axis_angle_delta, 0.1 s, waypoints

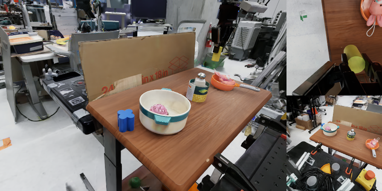R 632 -258 120, -1 0 -100, 0 100 0, 30. Camera 268 428 264, 68 -55 -48, -60 -79 6

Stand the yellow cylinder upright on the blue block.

position: -2.7 9.7 1.4; rotation: -0.19 -0.89 -0.40 0.1; gripper: 0.0
